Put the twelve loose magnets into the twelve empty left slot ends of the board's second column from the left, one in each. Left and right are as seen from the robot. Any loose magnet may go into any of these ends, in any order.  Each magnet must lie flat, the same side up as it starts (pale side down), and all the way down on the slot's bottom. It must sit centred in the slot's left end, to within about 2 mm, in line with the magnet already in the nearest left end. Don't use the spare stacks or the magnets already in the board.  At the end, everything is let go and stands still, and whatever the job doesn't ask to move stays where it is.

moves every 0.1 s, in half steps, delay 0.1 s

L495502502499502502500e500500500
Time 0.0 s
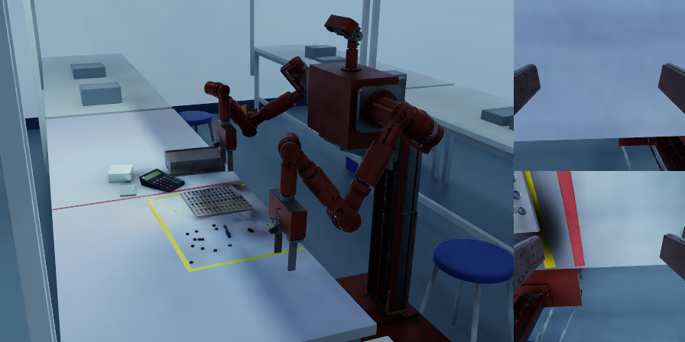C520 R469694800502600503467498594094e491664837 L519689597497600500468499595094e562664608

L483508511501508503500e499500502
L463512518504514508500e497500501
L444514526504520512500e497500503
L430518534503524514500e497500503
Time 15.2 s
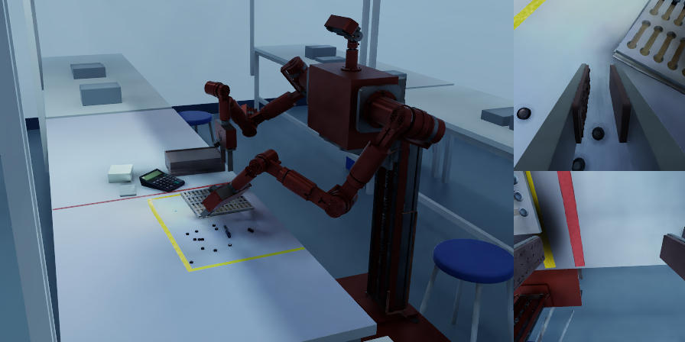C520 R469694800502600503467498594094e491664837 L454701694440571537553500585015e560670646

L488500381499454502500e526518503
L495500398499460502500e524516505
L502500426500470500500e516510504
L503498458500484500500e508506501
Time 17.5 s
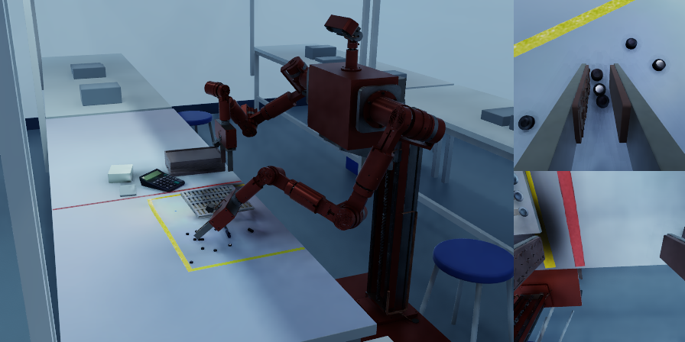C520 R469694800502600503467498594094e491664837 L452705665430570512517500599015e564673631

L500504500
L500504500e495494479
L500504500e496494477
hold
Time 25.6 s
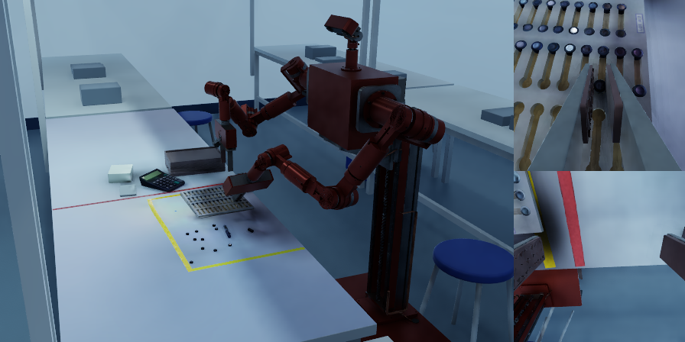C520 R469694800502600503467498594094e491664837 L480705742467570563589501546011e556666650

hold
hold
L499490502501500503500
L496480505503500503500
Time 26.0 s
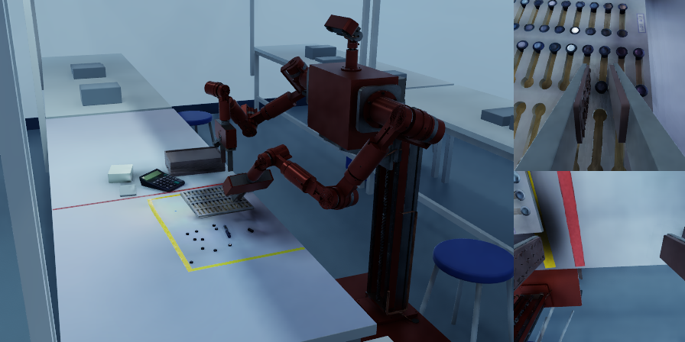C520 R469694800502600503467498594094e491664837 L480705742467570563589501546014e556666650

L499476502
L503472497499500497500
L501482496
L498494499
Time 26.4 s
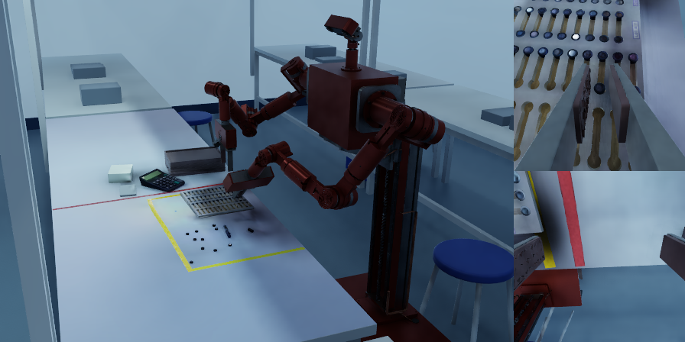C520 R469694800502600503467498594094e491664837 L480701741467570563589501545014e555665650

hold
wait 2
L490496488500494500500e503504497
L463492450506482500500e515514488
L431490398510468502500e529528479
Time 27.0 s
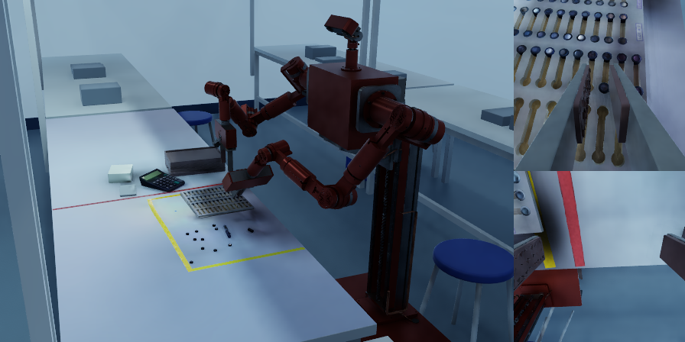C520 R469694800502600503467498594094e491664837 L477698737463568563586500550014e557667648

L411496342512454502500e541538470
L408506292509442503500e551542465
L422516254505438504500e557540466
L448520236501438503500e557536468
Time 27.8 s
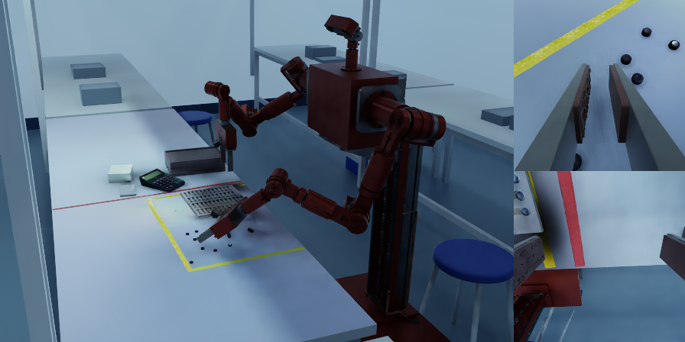C520 R469694800502600503467498594094e491664837 L456704650426564521529501596014e575679638

L501500492
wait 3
L500502500
L500504500
L500504500e504500467
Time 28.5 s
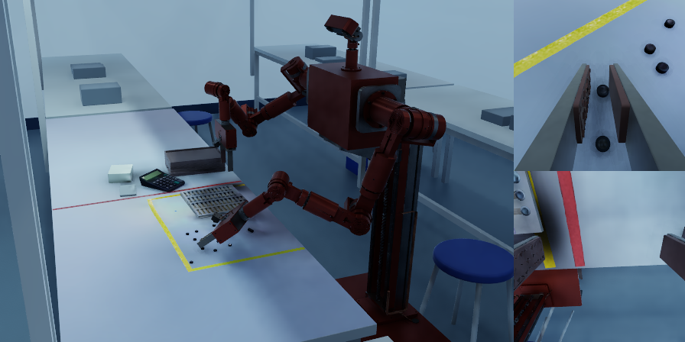C520 R469694800502600503467498594094e491664837 L456704649426564521528501596014e576680637

L500506500e503500458
L501506498
hold
L500502500
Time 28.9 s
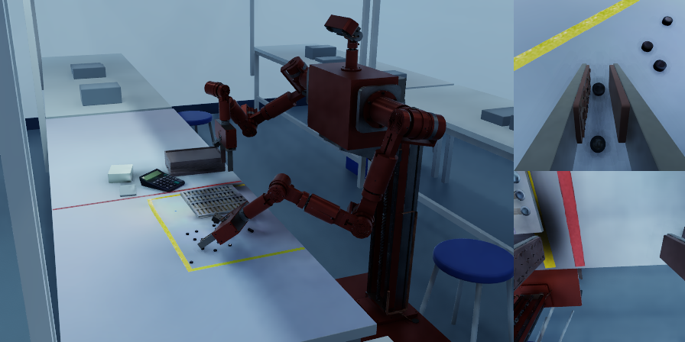C520 R469694800502600503467498594094e491664837 L456705650426564522529500596014e576680632

L500506500e501498473
L500506500e501498468
L501506498
hold
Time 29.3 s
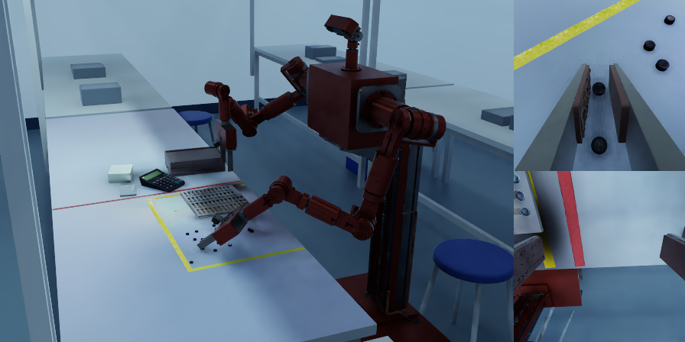C520 R469694800502600503467498594094e491664837 L456706650426564522529501596014e577679629

hold
Le500498489
Le498498489
hold
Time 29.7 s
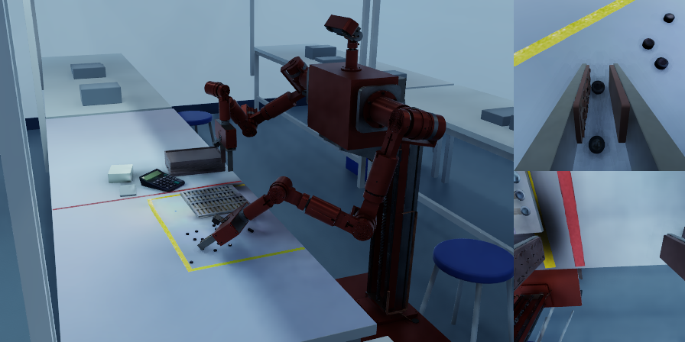C520 R469694800502600503467498594094e491664837 L456706650426564522529500596014e577679628

hold
hold
L500500500500500500491
L500498500500500500491
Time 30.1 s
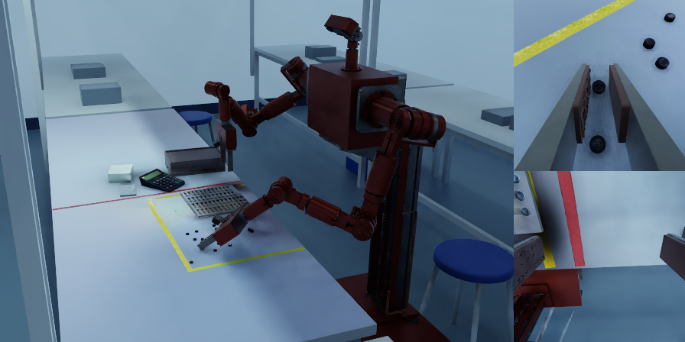C520 R469694800502600503467498594094e491664837 L456706650426564522529500596009e577679628

hold
hold
hold
L500488500
L500476500
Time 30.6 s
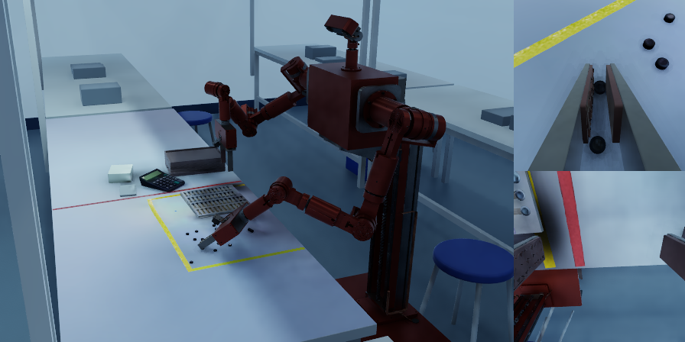C520 R469694800502600503467498594094e491664837 L456705650426564522529500596009e577679627

L498472499
L498476499
L500488500e495496485
Le499498487
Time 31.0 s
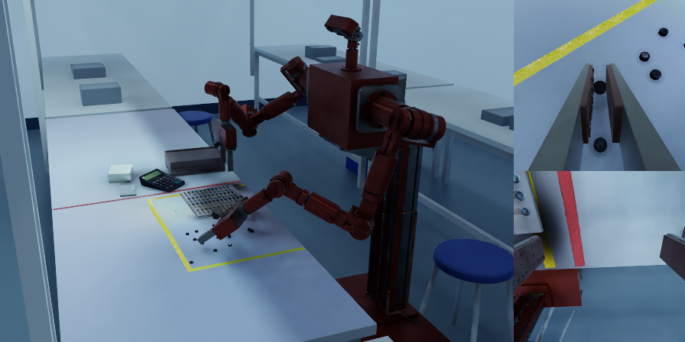C520 R469694800502600503467498594094e491664837 L456700651426564522529500596009e575678626

hold
hold
hold
L497504548501512498491e488496509
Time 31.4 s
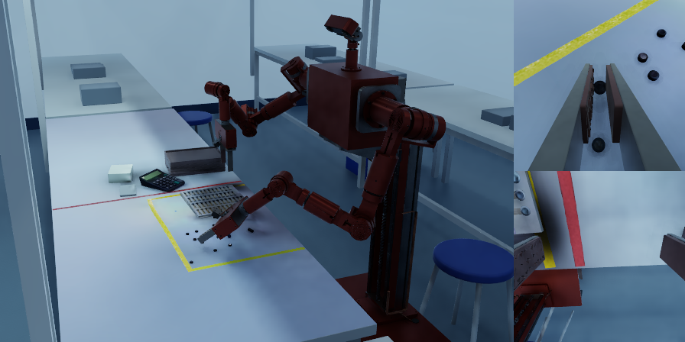C520 R469694800502600503467498594094e491664837 L456701650426564522529500596009e574678626

L502508669503542497491e463486531
L524506794505572498491e437472556
L560498846504588500491e424458572
L544492704502552501491e453472547
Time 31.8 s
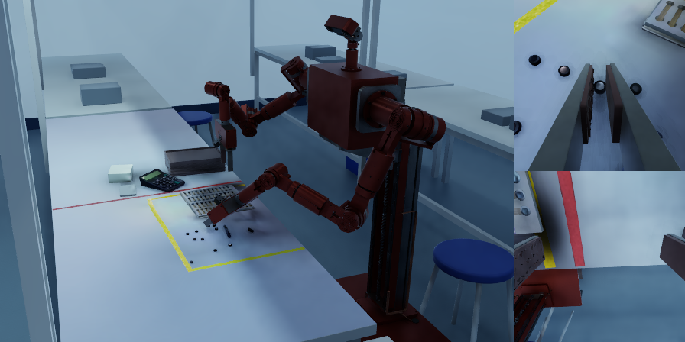C520 R469694800502600503467498594094e491664837 L462703704446565554570498572009e565673634

L560490673501546503491e460470545
L588496707496560505491e450458556
L573490655499546504491e462464546
L527494553499518502491e485484518
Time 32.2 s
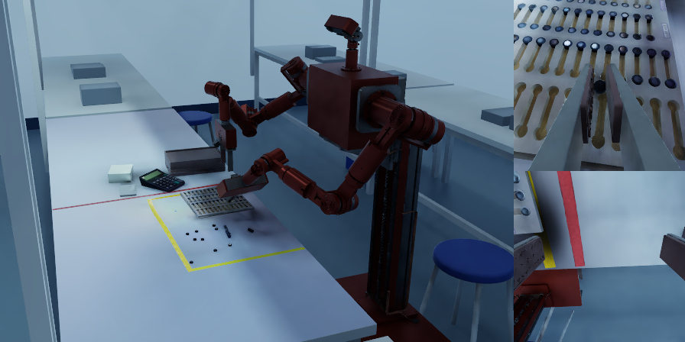C520 R469694800502600503467498594094e491664837 L476700740466563570590500543009e556667644

L504500508
hold
hold
hold
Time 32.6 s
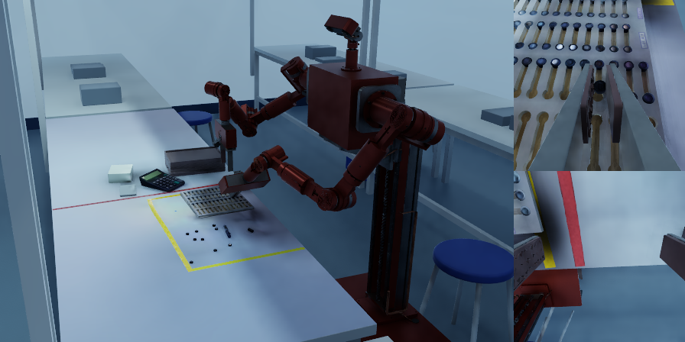C520 R469694800502600503467498594094e491664837 L477701741467564570591500542009e554665646

hold
L501504498
L500508500
L500508500
L500506500
L500506500
L500506500
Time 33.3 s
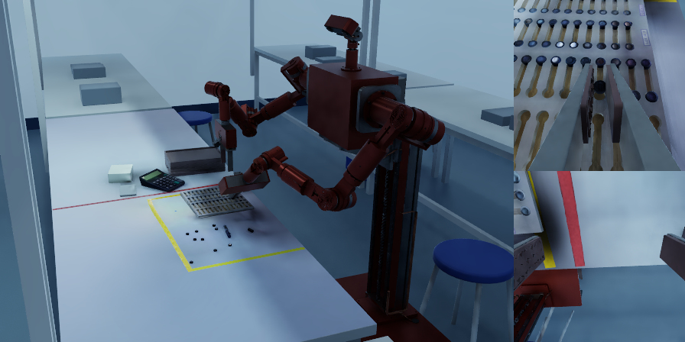C520 R469694800502600503467498594094e491664837 L477702741467564570591501542009e554665646

L500506500
L502506501
L500506500
L500506500
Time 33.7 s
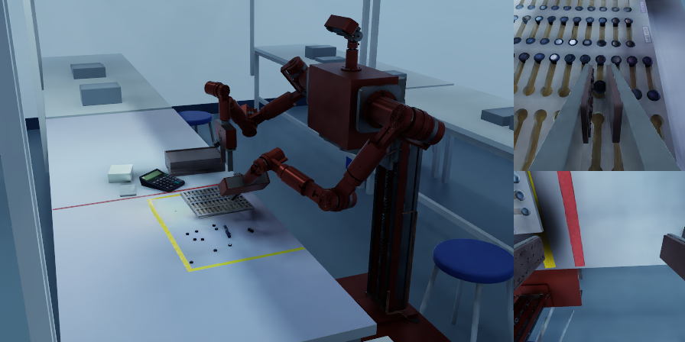C520 R469694800502600503467498594094e491664837 L477703741467564570591501542009e555666646

L500504500
L501504498
L500506500
L500506500
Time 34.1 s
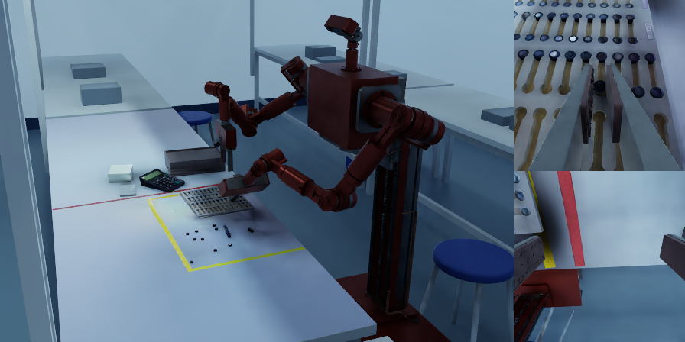C520 R469694800502600503467498594094e491664837 L476704740467564569591501542009e555666646

L502504501
L500506500
L500504500
hold
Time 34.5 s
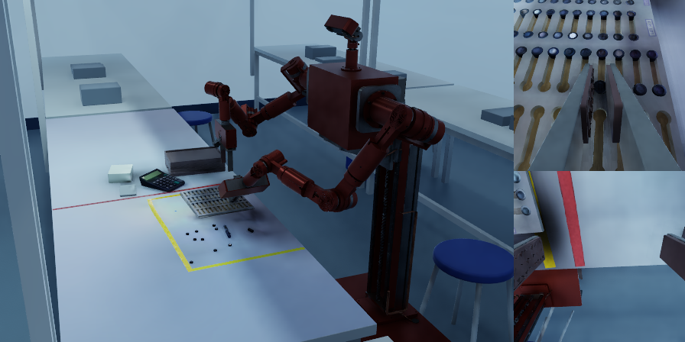C520 R469694800502600503467498594094e491664837 L476705740467564570591501542009e555666646

hold
hold
hold
L500500500500500500514
L500500500500500500506
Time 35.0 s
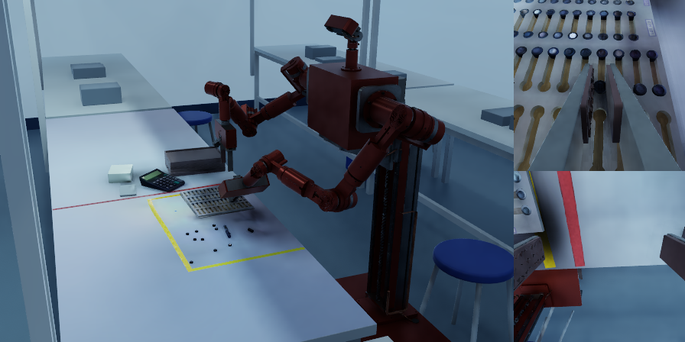C520 R469694800502600503467498594094e491664837 L476705740467563570591501542015e555666646

hold
hold
L499490502
L496480505503500503500
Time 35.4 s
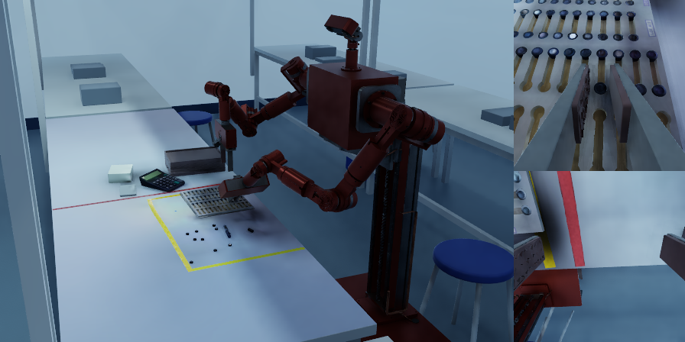C520 R469694800502600503467498594094e491664837 L477705740467564570591501542015e555666646

L499476502502500501500
L503474497497498497500
L501482496
L501494498
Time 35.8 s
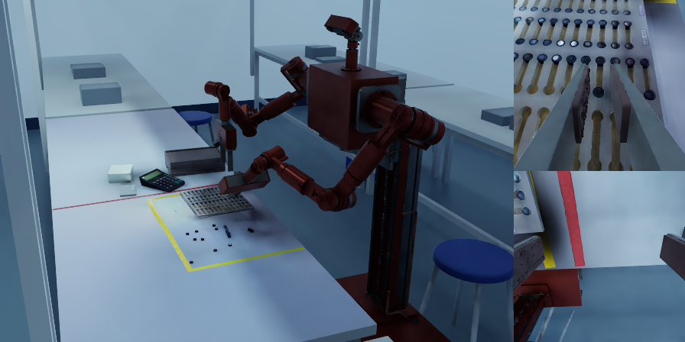C520 R469694800502600503467498594094e491664837 L477700740467564569590500543015e554665646

hold
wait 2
L495498492502498501500e503502497
L482496463504492500500e512512490
L466492424507482498500e524522481
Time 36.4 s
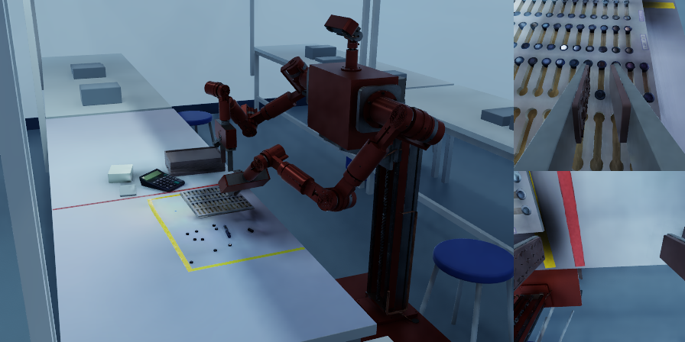C520 R469694800502600503467498594094e491664837 L475699737465563570589499545015e556667644

L454496383507474498500e536532473
L449502343507466498500e548538467
L455510309505460498500e556540463
L469518288501458498500e560538464
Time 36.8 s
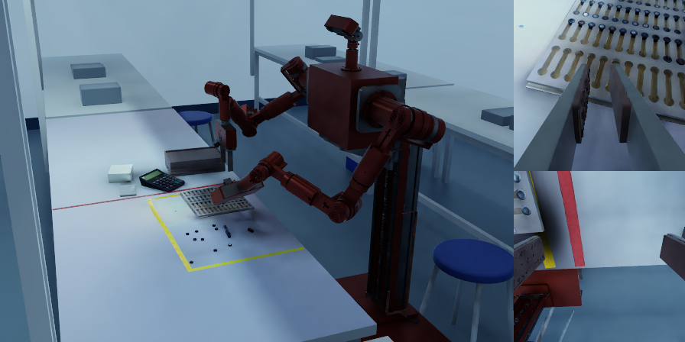C520 R469694800502600503467498594094e491664837 L465698705449560562575496565015e565673638

L485522273496458499500e564534466
L504524280492460497500e560528469
L518520311490464498500e552522474
L524516349492472499500e543516482
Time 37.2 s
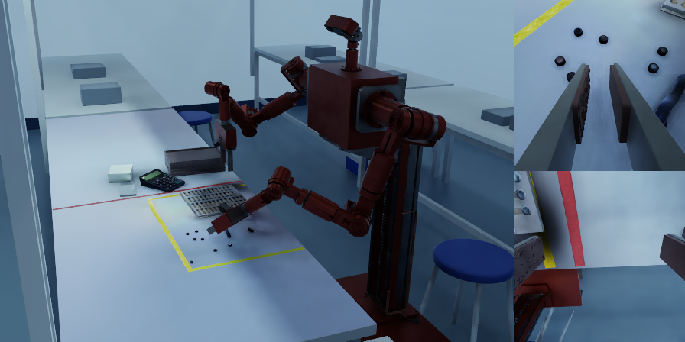C520 R469694800502600503467498594094e491664837 L463702664435562544555498583015e575679632

L517510413496484499500e525508490
L507502470e510502497
L502500494
hold
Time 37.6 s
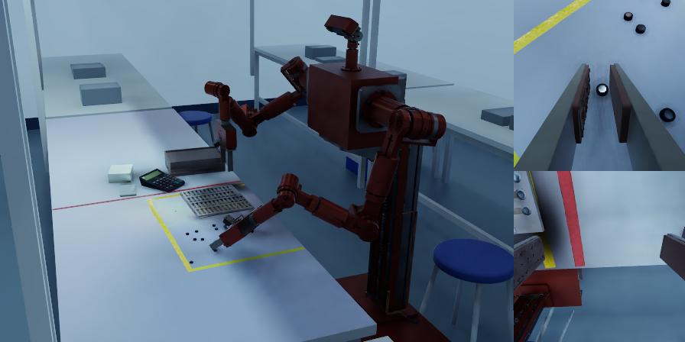C520 R469694800502600503467498594094e491664837 L466704647431564535546501589015e581681630

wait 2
L500502500
L500504500
L500504500
L500504500e505500481
L499506502e506500477
L500506500
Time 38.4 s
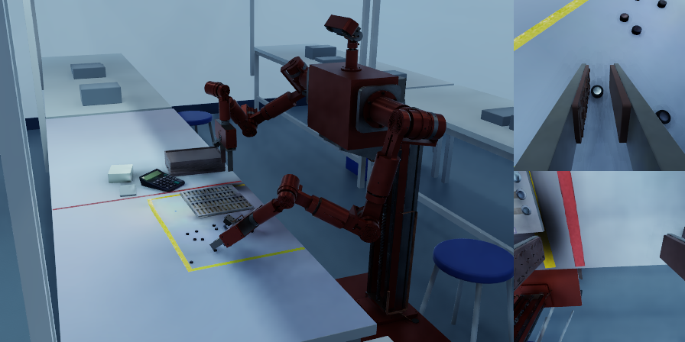C520 R469694800502600503467498594094e491664837 L467705648432564536546500589015e581681628

L500504500
L500504500
L500506500
L500506500
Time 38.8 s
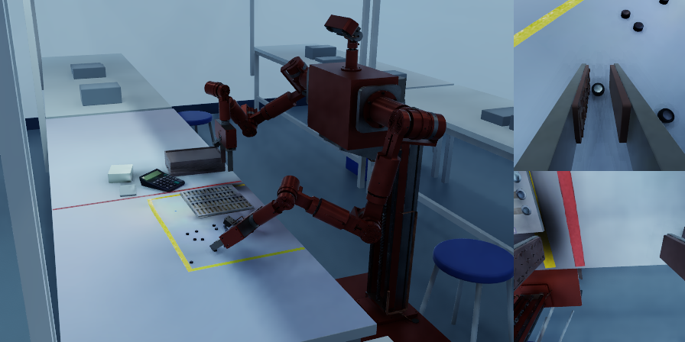C520 R469694800502600503467498594094e491664837 L466705647432564535546500589015e582681627

Le502500488
Le502500488
hold
hold
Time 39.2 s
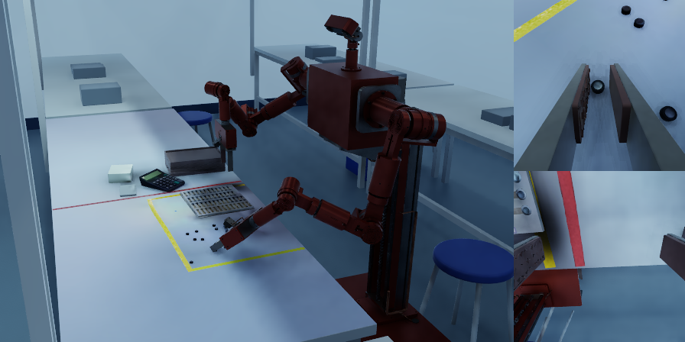C520 R469694800502600503467498594094e491664837 L467706647432564535546501589015e582681626

hold
L500500500500500500491
L500500500500500500491
hold
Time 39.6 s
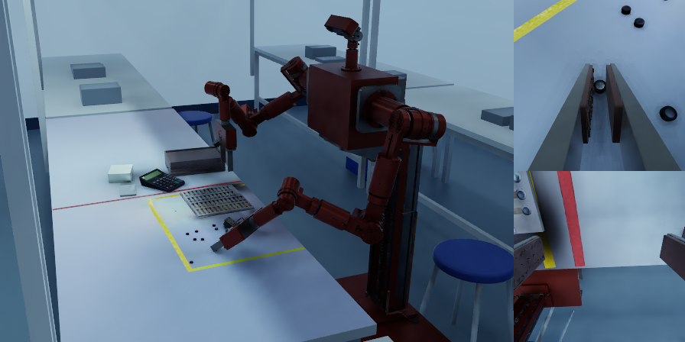C520 R469694800502600503467498594094e491664837 L467706647432564535546501589009e582681626

hold
hold
L500488500
L500476500
L500472500
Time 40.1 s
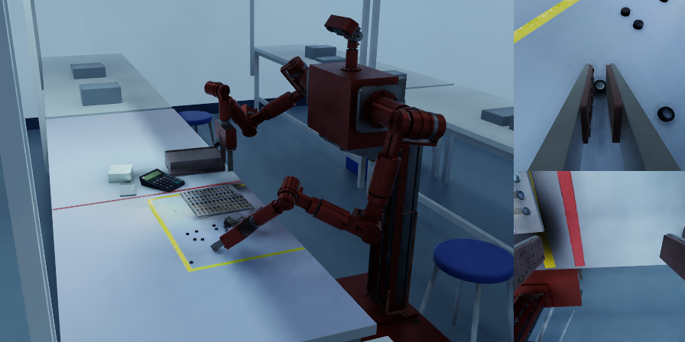C520 R469694800502600503467498594094e491664837 L467704648432564535546500589009e582681626

L500476500
L500488500
hold
hold
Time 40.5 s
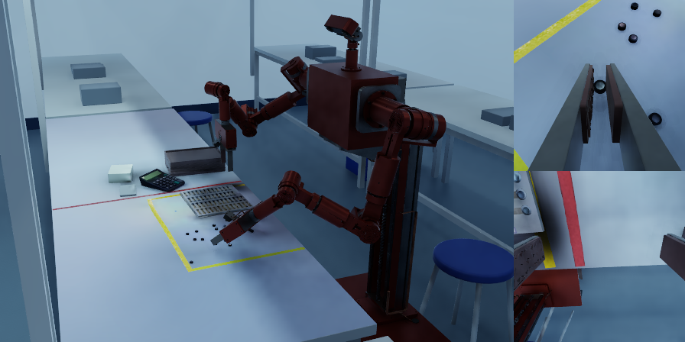C520 R469694800502600503467498594094e491664837 L467701648432564536546500589009e580680626

hold
L495500524500506500500e492498504
L483502592504518500500e474492514
L475502672508532501500e451482529
L481498732508542501500e434474542
